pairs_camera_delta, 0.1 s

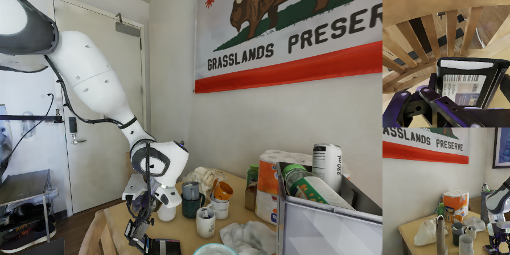R -197 366 531, -48 88 2, -17 -11 98, 80. Camera 517, 1 -99 -12

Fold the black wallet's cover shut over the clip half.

position x=+10 y=-1 z=+14 rotation rx=-2.3 ry=-2.0 rz=+14.9 grip=-10
